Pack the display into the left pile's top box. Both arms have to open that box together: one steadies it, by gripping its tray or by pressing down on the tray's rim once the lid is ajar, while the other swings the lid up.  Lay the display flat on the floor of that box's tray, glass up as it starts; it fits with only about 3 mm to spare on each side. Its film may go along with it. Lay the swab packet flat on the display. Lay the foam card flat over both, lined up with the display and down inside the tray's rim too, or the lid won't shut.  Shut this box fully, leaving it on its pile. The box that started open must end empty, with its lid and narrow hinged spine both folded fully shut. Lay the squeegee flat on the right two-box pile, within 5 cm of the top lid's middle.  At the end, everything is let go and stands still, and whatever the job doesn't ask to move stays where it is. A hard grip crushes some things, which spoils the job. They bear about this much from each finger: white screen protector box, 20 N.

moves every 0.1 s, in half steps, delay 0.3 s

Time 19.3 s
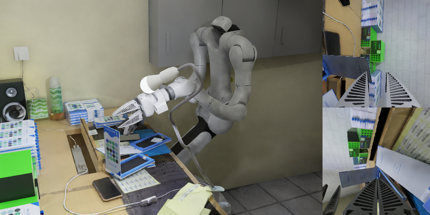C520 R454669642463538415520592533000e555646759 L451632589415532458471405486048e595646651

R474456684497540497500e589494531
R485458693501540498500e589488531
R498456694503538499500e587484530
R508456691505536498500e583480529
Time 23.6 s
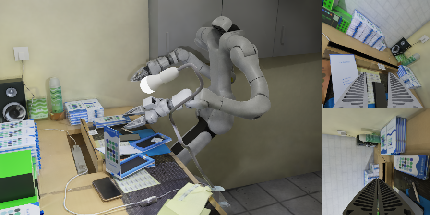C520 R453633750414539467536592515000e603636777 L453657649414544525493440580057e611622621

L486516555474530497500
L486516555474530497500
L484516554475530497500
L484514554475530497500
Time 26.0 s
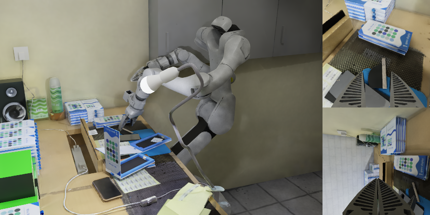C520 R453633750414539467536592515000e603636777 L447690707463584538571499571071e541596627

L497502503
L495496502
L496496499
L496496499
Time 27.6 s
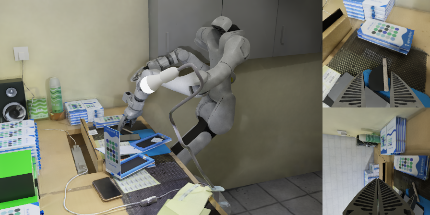C520 R453633750414539467536592515000e603636777 L445692707462585537571501570071e539594628

L503516503
L505512504
L506512502e497494501
L506514502e497494501
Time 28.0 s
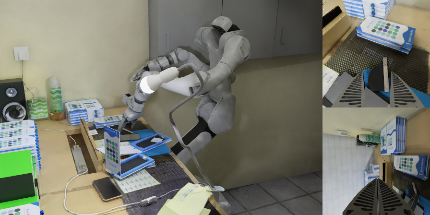C520 R453633750414539467536592515000e603636777 L445695707462585537571501570071e539595629

L497504497
hold
hold
hold
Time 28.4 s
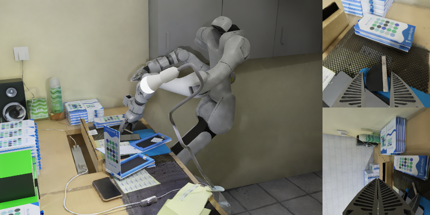C520 R453633750414539467536592515000e603636777 L446697708463585538572500570071e539595629

hold
L500500500500500500495
L500500500500500500495
L500500500500500500492
L500500500500500500492
L500500500500500500492
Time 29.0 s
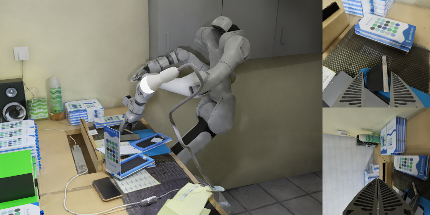C520 R453633750414539467536592515000e603636777 L446697708463585538572500570069e539595629

L500500500500500500492
L500500500500500500492
L500500500500500500492
L500500500500500500495
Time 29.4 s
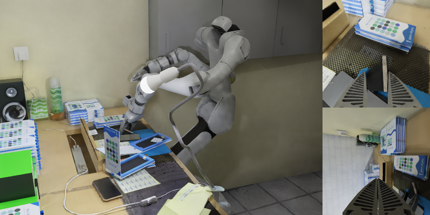C520 R453633750414539467536592515000e603636777 L446697708463585538572500570057e539595629

L500500500500500500495
L500500500500500500506
hold
hold
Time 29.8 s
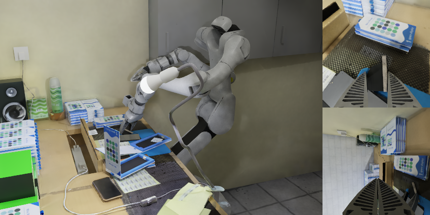C520 R453633750414539467536592515000e603636777 L446697708463585538572500570055e539594629

hold
L495458509
L491416518
L476420542499494502500
L468454556499488502500
L480480554501488498500
L481496557501488496500e466498551
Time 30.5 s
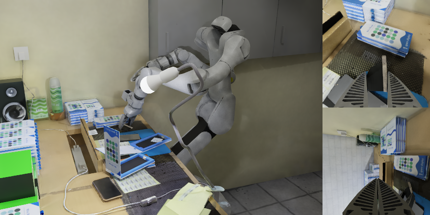C520 R453633750414539467536592515000e603636777 L444688710462585537570500571055e537592630

L472502564501486498500e462494561
L464492555499488502500
L467492560500488500500
L465496564502484501500
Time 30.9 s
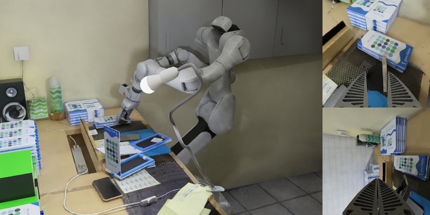C520 R453633750414539467536592515000e603636777 L440684718460585534564500577055e532593637

L478500560503488499500
L478504564503488499500e475486566
L468504567500484500500e472478579
L468496552499488502500
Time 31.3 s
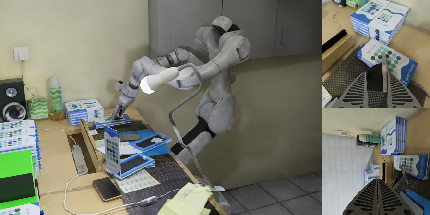C520 R453633750414539467536592515000e603636777 L431683729455585528555501584055e525593651

L487514536
L496536518502498501500
L498532510
L504522508
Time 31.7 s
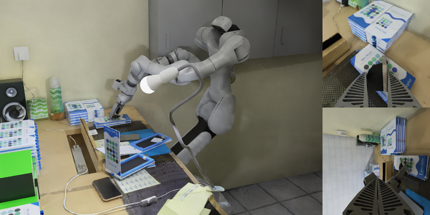C520 R453633750414539467536592515000e603636777 L426684739453585524547501588055e522591662

L504510506
L504506506
L504504506501500498520
L503504503501500498520
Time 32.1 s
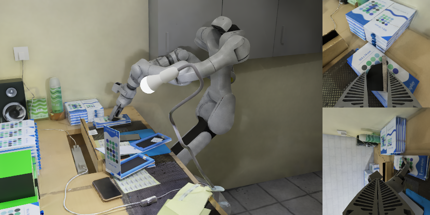C520 R453633750414539467536592515000e603636777 L425689740453585524546501589055e522592665

L503502503500502500513
L502500505
L503502503
hold
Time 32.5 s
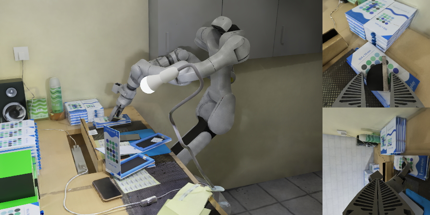C520 R453633750414539467536592515000e603636777 L425690740453585524546500589073e522592665

hold
L502490501
L502480501
L502448488
L505420476
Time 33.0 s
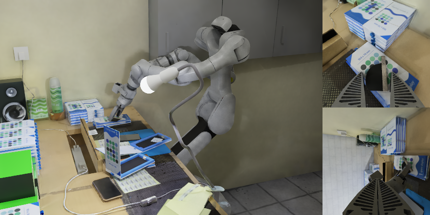C520 R453633750414539467536592515000e603636777 L425689740453585524547501588073e522592665

L502444477
L499480487e498484489
L500496496e497486497
L491492495
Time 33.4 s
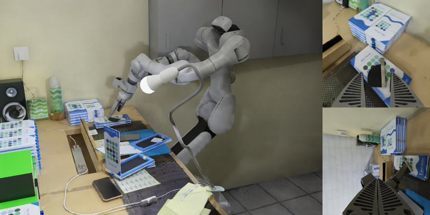C520 R453633750414539467536592515000e603636777 L427680739453585525547500588073e522591661

L493492497
L496496499
L496496499
hold
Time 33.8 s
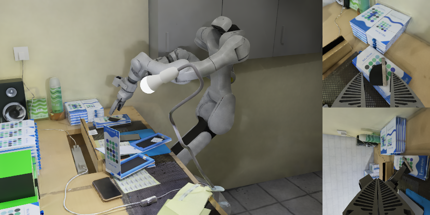C520 R453633750414539467536592515000e603636777 L427679738453585524547500588073e522589660

hold
hold
hold
hold
L525504479498498495500
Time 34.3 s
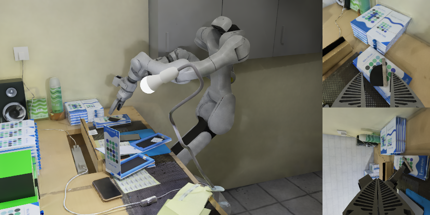C520 R453633750414539467536592515000e603636777 L427678738453585524547501588073e522589659

L547506460495496490500
L559512450494498487500
L539512470496500492500e506492472
L540512468496500492496e505484470
L541502453495498492500
L549504444493498489500
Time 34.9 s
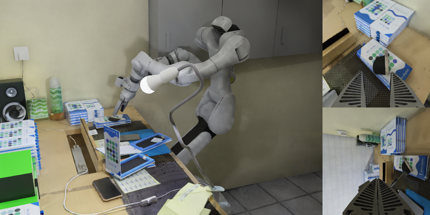C520 R453633750414539467536592515000e603636777 L435679731458588521545500589073e523590655

L534506466496500492500
L536508466496498492500e504476472
L551508461495498490500e507468464
L545498442493496491500
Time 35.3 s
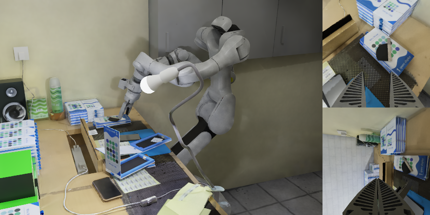C520 R453633750414539467536592515000e603636777 L443680723463591518544500590070e525588649

L527498463495498496500
L532504465496500494495
L550508459495500490495e509462469
L556510446493498489500e511452466
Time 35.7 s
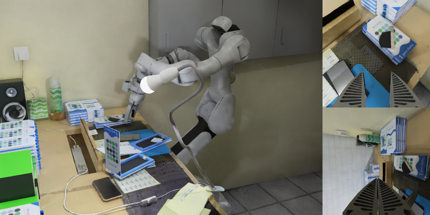C520 R453633750414539467536592515000e603636777 L452682716469594515542499591070e526584643

L522492463
L526496465495498496500
L548506458495498490500e510466478
L556508448494498487500e512458473
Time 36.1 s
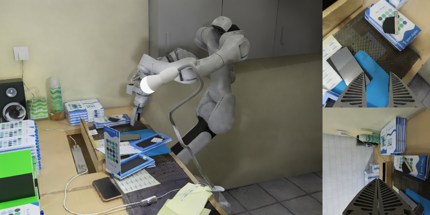C520 R453633750414539467536592515000e603636777 L461683708475596512541499591065e528579638

L523494466
L527496467497498497500
L548504458495498492500e512466479
L558508449494498487500e514456480
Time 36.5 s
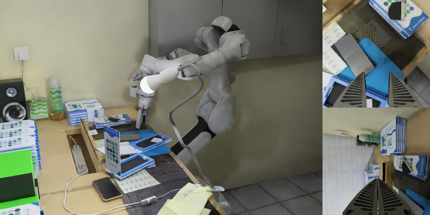C520 R453633750414539467536592515000e603636777 L469685701482598508540500592065e530574634

L524494470
L528498470498500495495
L547506464496500492495e511468487
L550506457495498490495e511460489
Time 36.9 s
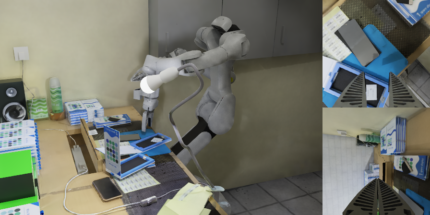C520 R453633750414539467536592515000e603636777 L478686693488599505538500592065e532569630

L528494470498498495500
L521504478497500497500
L523516485498500495500e499480504
L519518488e495474509
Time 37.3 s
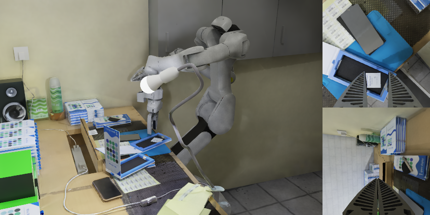C520 R453633750414539467536592515000e603636777 L486687686493600502537501593059e534564628

L503508493
L505506493500500500500
L510510495e494478511
L510510495e492472516
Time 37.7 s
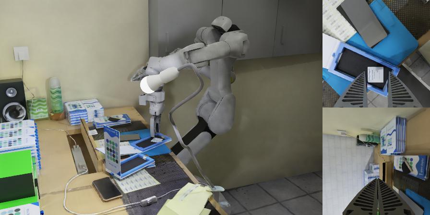C520 R453633750414539467536592515000e603636777 L489689682496600501537501593058e534560628

L498500499500502500500
L501502498
L508508495
L508506495e494484511
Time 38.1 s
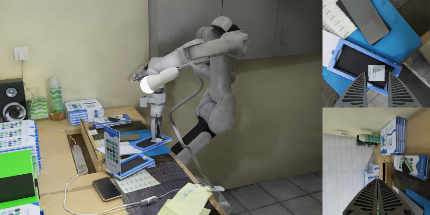C520 R453633750414539467536592515000e603636777 L491691681497600501536500593058e534557629

L509506499e493484512
L494496504
hold
hold
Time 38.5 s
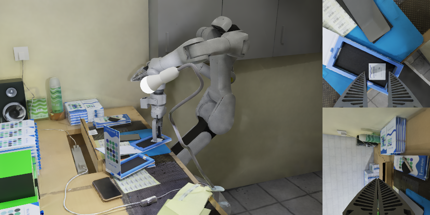C520 R453633750414539467536592515000e603636777 L492692680498600501536500593058e534556630

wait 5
L500508500
L500514500498500499500
L502516501
L502514501
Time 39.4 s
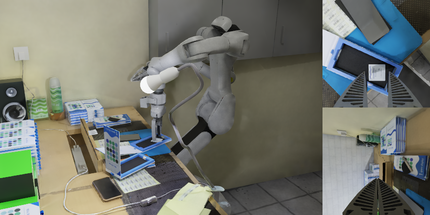C520 R453633750414539467536592515000e603636777 L492692680497600501537500593058e533554631

L501514498e494498511
L501514498e493496512
L494506500
L494504498
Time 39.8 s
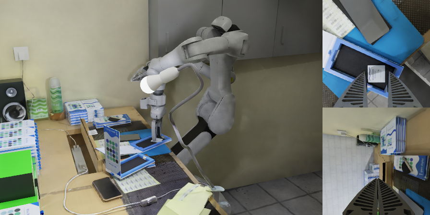C520 R453633750414539467536592515000e603636777 L492695681498600500537501593058e532555632

L496508499
L498508499
L502506501
L501504498
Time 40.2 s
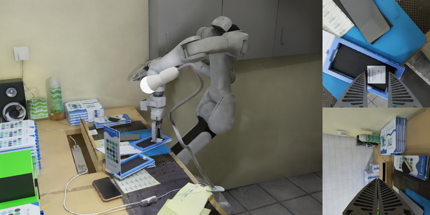C520 R453633750414539467536592515000e603636777 L492696681497600500537501593058e531555634

L501502498
hold
hold
hold
hold
L503502499
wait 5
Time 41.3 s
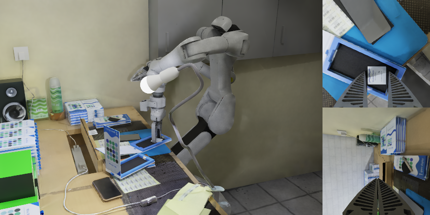C520 R453633750414539467536592515000e603636777 L492697680497600500537501593058e531556634

L500502500
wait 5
L500500500500498500495
L500500500500498500495
L499500502500498500494
L501500503500500500494
L501500503500500500494
L501500503500500500494
L501500503500500500494
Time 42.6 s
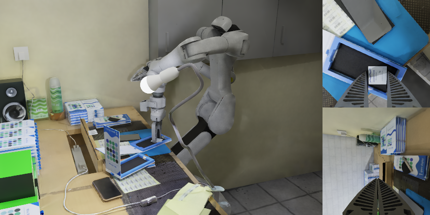C520 R453633750414539467536592515000e603636777 L491697680497600500536501593051e531556634

L501500503501500498494
L501500503501500498495
L501500503500500500495
L501500503500500500507
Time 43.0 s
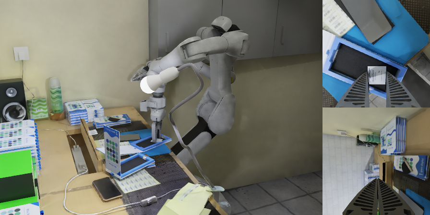C520 R453633750414539467536592515000e603636777 L491697680497600499536502593047e531556634

hold
hold
hold
L495468502500506500500
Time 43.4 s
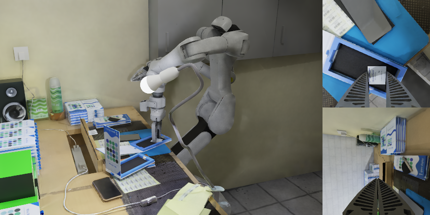C520 R453633750414539467536592515000e603636777 L491697680498600499536501593047e531555634

L490436503500514500500
L474446505499528502500
L470476506497536501500
L471494502496538500500
L474498505498540499500
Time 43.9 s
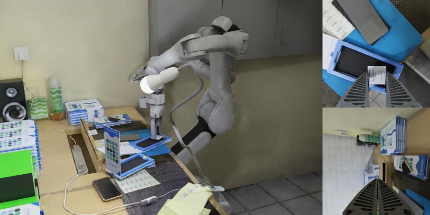C520 R453633750414539467536592515000e603636777 L491691681498600500543501590047e531553635

L476498506498540499500
L478500507496538499500
L478500509496538499500e486482537
L476500508498538499500e486472542
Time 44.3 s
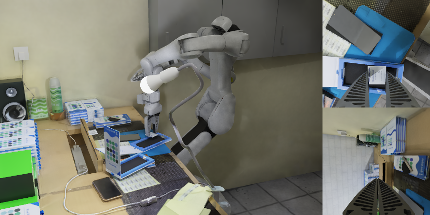C520 R453633750414539467536592515000e603636777 L484689681497600499566503575047e529552639

L463490508499540502500
L464490510499540502500
L468492512497540501500
L468492512497540501500
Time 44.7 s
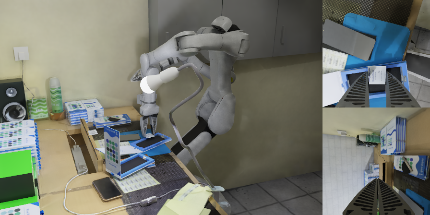C520 R453633750414539467536592515000e603636777 L480690682497600497584504555047e526550645

L466492511497540501500
L464492510499538502500
L464492510499538502500
L462492509499540502500
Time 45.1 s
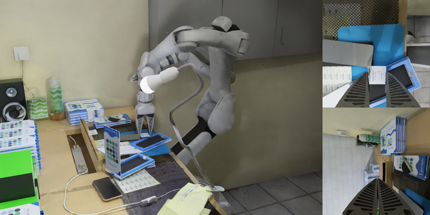C520 R453633750414539467536592515000e603636777 L475690683497600497595504530047e525547651

L464492510497540501500
L464492510497540503500
L466494511499540502500
L467494509499540502500
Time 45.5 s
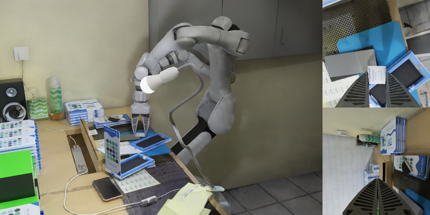C520 R453633750414539467536592515000e603636777 L469690684496600497600504506047e524545656

L465494508497538501500
L467494509497538501500
L467496509499540502500
L471500508500540500500
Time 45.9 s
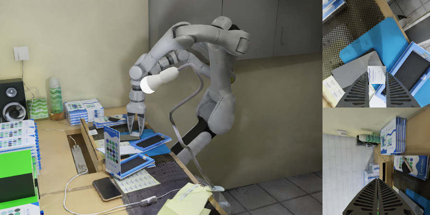C520 R453633750414539467536592515000e603636777 L463690685494600496597504475047e523545660

L473500509498540499500
L473500509498538499500
L473500509498538499500
L474500507498540499500
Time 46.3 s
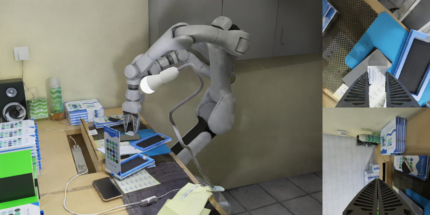C520 R453633750414539467536592515000e603636777 L456689686493600496586504449047e522547663

L473500509498540499500
L473502509498540499500
L478504509498540499500
L482508508498540499500
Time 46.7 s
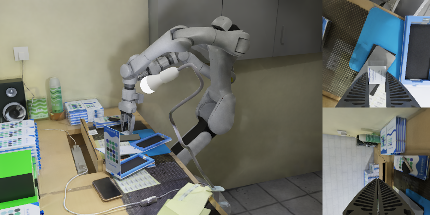C520 R453633750414539467536592515000e603636777 L451689687492600497569503428047e520551666

L488516508500538500500
L497524507500538500500
L502526507498540499500
L504526508498538499500
